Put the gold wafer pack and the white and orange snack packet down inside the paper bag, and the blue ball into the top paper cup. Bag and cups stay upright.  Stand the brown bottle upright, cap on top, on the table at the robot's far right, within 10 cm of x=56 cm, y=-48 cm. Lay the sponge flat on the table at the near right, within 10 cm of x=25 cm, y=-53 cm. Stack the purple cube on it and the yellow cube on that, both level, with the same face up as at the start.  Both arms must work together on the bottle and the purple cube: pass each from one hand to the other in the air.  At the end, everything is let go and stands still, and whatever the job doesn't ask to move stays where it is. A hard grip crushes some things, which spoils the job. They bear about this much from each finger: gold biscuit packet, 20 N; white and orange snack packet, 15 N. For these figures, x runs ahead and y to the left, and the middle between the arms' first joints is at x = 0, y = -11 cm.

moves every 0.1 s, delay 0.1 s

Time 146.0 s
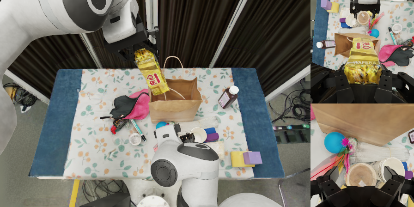C568 R519687287520587545592468521085e546550196 L494609330527596494405526484050e435553221

R476507509504490494500 L523501505509502508500
R480507507503491495500 L520502505509502507500
R484506506502493495500 L518502504507502507500
R485506506502494496500 L517502503506501506500
R487506505501494496500 L514501503505501505500
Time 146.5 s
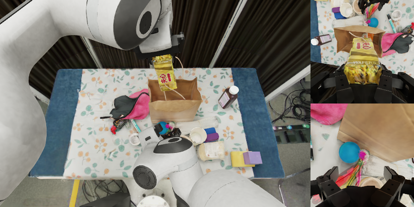C568 R508690292521582553584457533085e543551207 L505610331513599507401513492050e439553221

R489505504501495497500 L513500503505501504500
R492504504501496497500 L510500502504501503500
R491504503501496498500 L510500503504501503500
R492506503501497498500 L509501503504500503500
R493506503501498498500 L510500503504500503500
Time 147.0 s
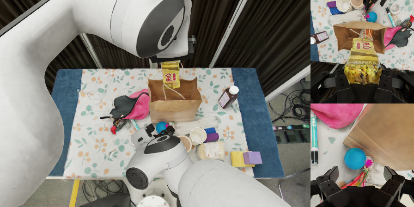C568 R503692294521580556578452539085e541552213 L510611331506599514400507495050e441553221

R495506503500498499500 L510500502503501503500
R496506503500498499500 L508500502503501502500
R499505502 L506500502
R500506502 L506500502502500502500
R500506502 L507500502502500503500
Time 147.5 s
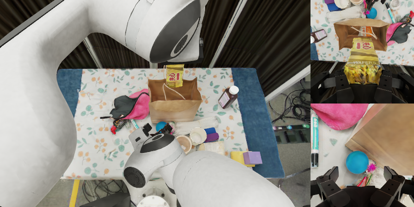C568 R502695296521579558576449541085e540554218 L513611332501598519400502497050e443554222

R500505502 L508500501
R500504501 L505499501
L499499501
hold
hold
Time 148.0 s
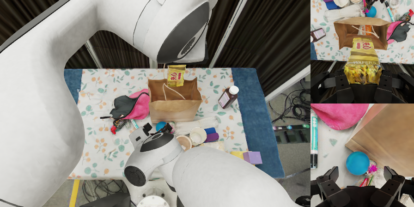C568 R502696297521579558576449541085e540554220 L515611332499598520400500497050e444554223

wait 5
R501507503500500500492 L501511500
R501514506500500500492 L501521500
R502517509500500500495 L501532501
R501515510 L500533502
R502510508 L500533501
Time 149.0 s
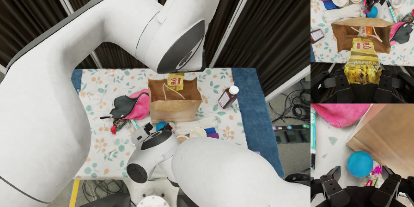C568 R502702299521579557576450541077e540557226 L516620332500598520400500497050e444555223

R502509506 L501533501
R501508506 L501532501
R501507506 L501533501
R501507505 L500533501501500499500
R502507505 L501533501501501498500
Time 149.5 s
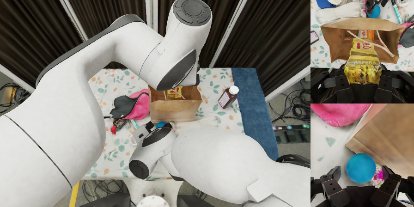C568 R503706302521579557576450541077e540560232 L516638332500598520400500497050e445555225

R502507506 L501533502500501497500
R502507506 L502533501499501496500
R501506505 L503533502499501494500
R501505504 L503533501499501493500
R500502503 L503531501498501493500
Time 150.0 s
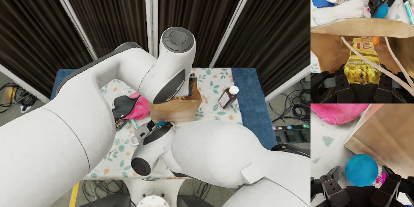C568 R504710304521579557576450541077e540562236 L516657332508598519400509499050e446557229

L504529501498502494500
L506524501498502495500
L506521500498501495500
L505517500498500496500
L503515501498501496500
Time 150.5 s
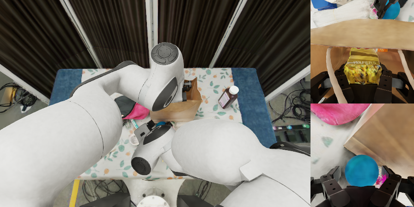C568 R504710304521579557576450541077e539562237 L518669332517597516401517500050e448559233

L503513501499501497500
L504512501499500497500
L504510500499500498500
L504509500499501498500
L502508502499501498500
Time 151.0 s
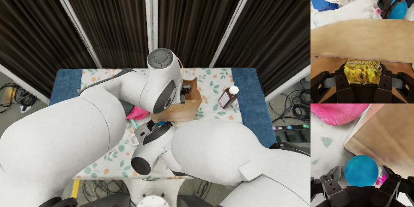C568 R504710304521579558576450541077e539562237 L520675332521597513402521500050e449561237

L503509501499500498500
L503505501
L503504501499501498500
L502505501
L501506501
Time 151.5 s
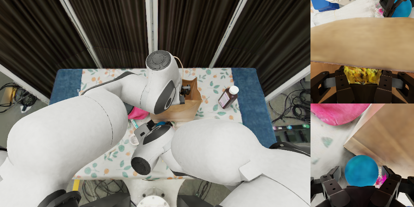C568 R504710304521579558576450541077e539562237 L520678332524596512403524500050e449562239

L503507501499500499500
L504506501
L502506501
L501503501
hold
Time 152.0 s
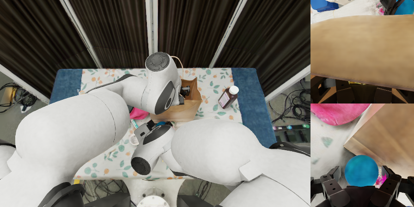C568 R504710304521579558576450541077e539562237 L521681332525596511403525500050e450564240

hold
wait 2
R500500500500500500460 L500500500500500499521
R500500500500500500460 L500500500500500499521
R500500500500500500460 L500500500500500499517
R500500500500500500466 L500500499500500500509
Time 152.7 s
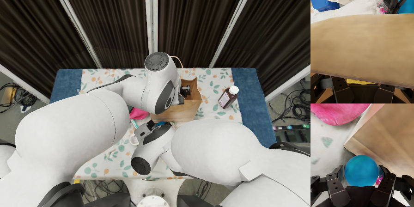C568 R504710304521579558576450541060e539562237 L521681332526596511403526500065e450564240

R500500500500500500474
R501500500500500500479
R501500500500500500479
R500489498500500500479 L497489501501500502500
R498477496 L494478501502499505500
R497459494 L490460499503498509500
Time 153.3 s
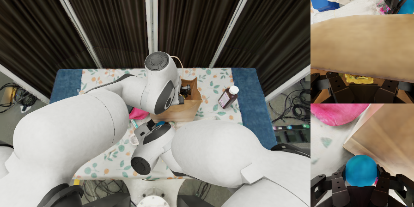C568 R504706304521579558576450541051e540560231 L520677333523596513403523500070e449562238

R497450492 L489451498503499512500
R508452490498503503490 L490447498498498514500
R519457488496506507490 L492448498494498514500
R525476490495507508490 L497455500495499509500
R523490494496506507490 L500463501498499505500
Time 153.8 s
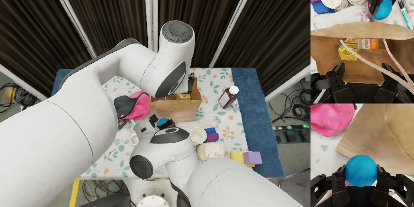C568 R509683300519582554583457536051e543551208 L516650331503599510400503498070e447558230

R520500495497506506490 L498469499498499503500
R512499498498504504490 L498479500
R515496497498504504490 L500476500
R519498494496507506490 L500473500
R524498494496506507490 L500469499
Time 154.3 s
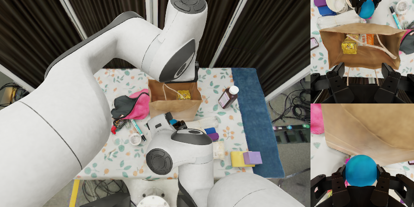C568 R518683298516586548590467528051e546550200 L516636332500600509400501497070e446557229

R526496495496507508490 L500474499
R526497493495509509490 L501484499
R527497493495508508490 L501493500
R523496493495507507490 L501497500
R517497494496506506490
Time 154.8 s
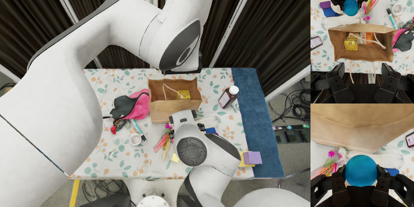C568 R531681295510592539597483516051e551550194 L515628331500600509400500497070e446556228

R515498495496505506490
R513498496497505505490
R512499495496504504490
R509498496497503503490
R509498497497503503490
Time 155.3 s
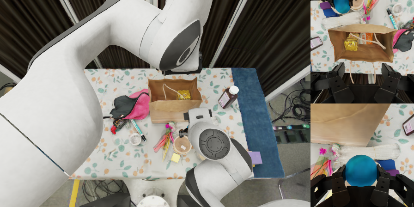C568 R537680293505594533599491509051e556550190 L516628331500600509400500497070e446557228

R509498497498503503490
R508498497497503503490
R507498497498503503490
R506499497498503502490
R505499498
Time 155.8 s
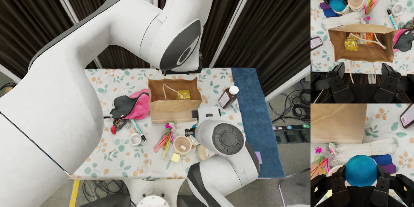C568 R542679292502596529600497503051e560550187 L516628331500600509400500497070e446557228

R504499498498501502490e510501497
R506498498498502503490e512502497
R506498498498502502490
R503499500
R499500500
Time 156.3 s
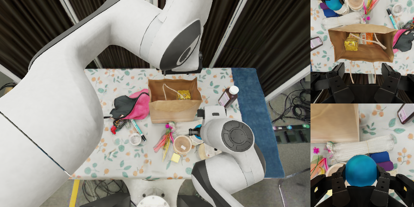C568 R544679291500596526600500500051e564551186 L516628331500600509400500497070e446557228

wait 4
R501506500
R501511500
R500513501
R500511501
R500508500
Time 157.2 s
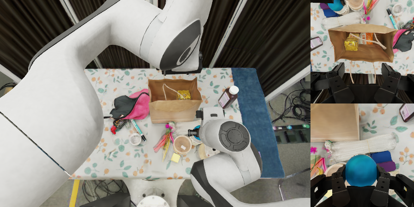C568 R544683291500597526600500500051e562550190 L516628331500600509400500497070e446557228

R501508500
R500508500
R500508500
R500506500
R500505500
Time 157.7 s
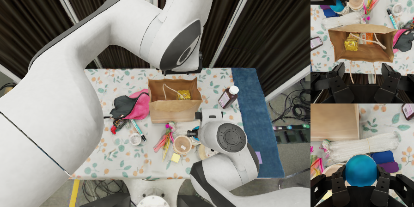C568 R544687291500597526600500500051e560550195 L516628331500600509400500497070e446557228

R500506500
R500506500
R500503500
hold
hold
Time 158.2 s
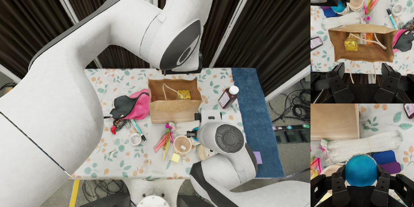C568 R544689291500597526600500500051e559550199 L516628331500600509400500497070e446557228

hold
hold
R501499499500500500523
R500499499500500500523
R500500499500500500523
R500500500500500500515
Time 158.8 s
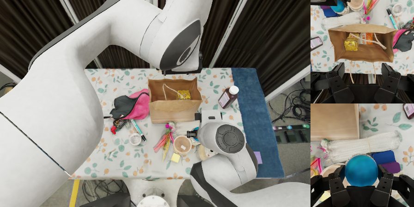C568 R544689291500597526600500500067e559550198 L516628331500600509400500497070e446557228

R500500500500500500507
hold
hold
hold
R499490499
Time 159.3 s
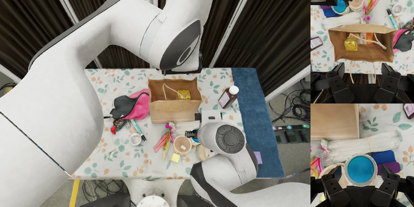C568 R544689291500597526600500500074e559550196 L516628331500600509400500497070e446557228

R498480498499501500500
R489484488496505501500
R480497480493508502500
R475513477492508503500
R477516480493508502500
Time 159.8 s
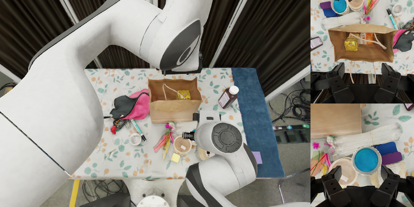C568 R539685286500598520600501491074e561550189 L516628331500600509400500497070e446557228

R480517481494508502500
R478517480494509501500
R479515481494509502500
R481512483494508501500
R483509485495508501500
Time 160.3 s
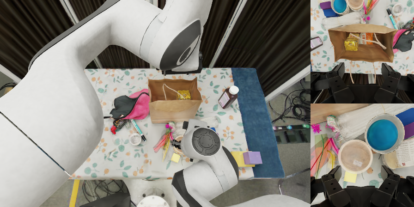C568 R528693275500600508597502474074e558550195 L516628331500600509400500497070e446557228

R484508486496507500500
R486507488497506500500
R489507489497506500500
R491506492498505500500
R492506493498504500500
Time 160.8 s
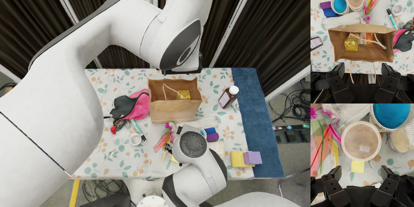C568 R522696269500600503593501464074e555550198 L516628331500600509400500497070e446557228

R493506494498503500500
R493506496
R495507497499502500500
R496508498
R497508499
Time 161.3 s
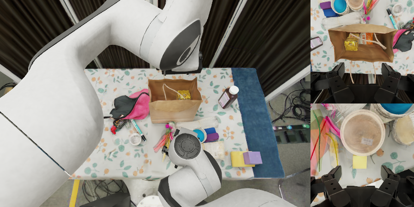C568 R519700266501600500591499460074e553550201 L516628331500600509400500497070e446557228

R497507500
R498505500
R498506500
R498507500
R499506500
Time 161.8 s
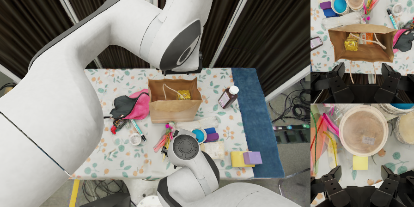C568 R519703266501600500591499459074e550550204 L516628331500600509400500497070e446557228

R499503500
hold
hold
hold
R499504500500501501482
R499508500500501501482
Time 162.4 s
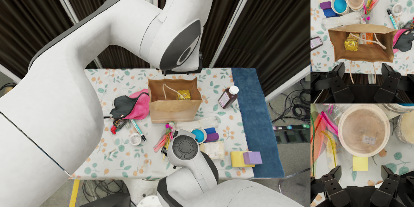C568 R518704266501600500591499459072e549550207 L516628331500600509400500497070e446557228

R499511500500500500485
R499511500500500500494
R499508501
R500508501
R500505501
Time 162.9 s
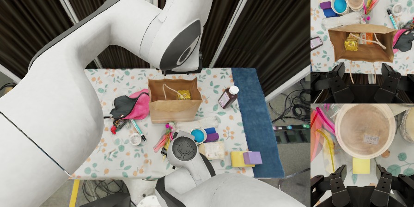C568 R518709266500600500591500458056e545552212 L516628331500600509400500497070e446557228

R500505501
R499506501
R500506500
R500506501
R499506501
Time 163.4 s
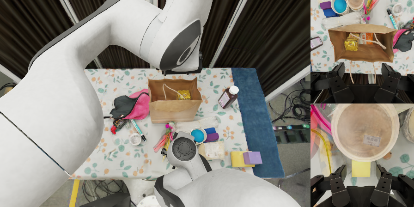C568 R518711266500600500591500458056e542553215 L516628331500600509400500497070e446557228

R499505501
R500504500
hold
hold
hold
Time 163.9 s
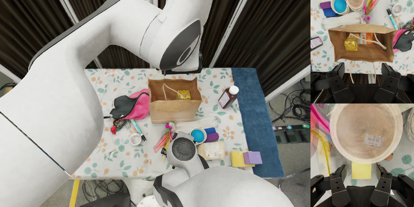C568 R518713266500600500591500458056e541553217 L516628331500600509400500497070e446557228

R500499500500500500460
R500499500500500500460
R500499500500500500460
R500500499500500500467
R500500500500500500476
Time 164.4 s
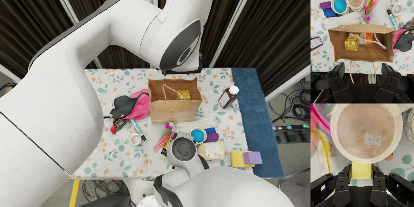C568 R518712266500600500591500458029e542553216 L516628331500600509400500497070e446557228

R500500500500500500481
R500500500500500500481
R500488500500500500481
R500477500
R501458499
R501450498
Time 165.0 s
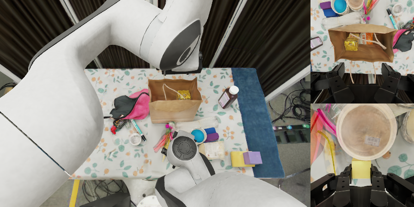C568 R518706267500600500591500459029e547552209 L516628331500600509400500497070e446557228

R512452499499497499490
R522460498498495499490
R531479498497493500490
R533491498497492501490
R534500498497492500490
